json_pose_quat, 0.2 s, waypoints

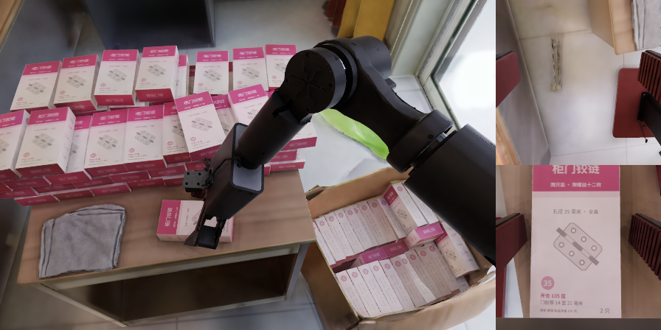R 459 109 524, -1 45 -89, 100 2 0, 80. L 372 464 682, 1 -1 -100, 0 -100 1, 86. Camera 221 -10 1075, 54 5 -84, 6 -100 -3
{"right": {"position": [0.459, 0.109, 0.524], "rotation": [0.165, -0.681, -0.695, -0.162], "gripper": 0.080}, "left": {"position": [0.372, 0.464, 0.682], "rotation": [0.006, 1.000, 0.000, 0.007], "gripper": 0.086}}

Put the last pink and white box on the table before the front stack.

{"right": {"position": [0.459, 0.108, 0.529], "rotation": [0.165, -0.682, -0.694, -0.161]}, "left": {"rotation": [0.006, 1.000, -0.001, 0.007]}}
